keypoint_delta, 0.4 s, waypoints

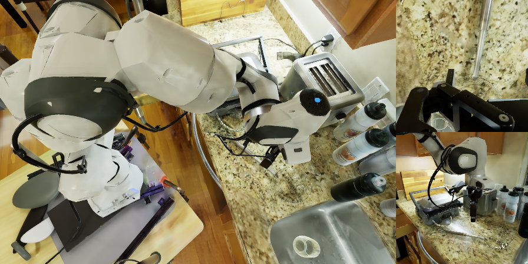R 253 725 260, 2 100 2, 59 -3 80, 84. Camera 871, 0 90 43, 100 0 0

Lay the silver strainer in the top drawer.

R467543553485498504506503486
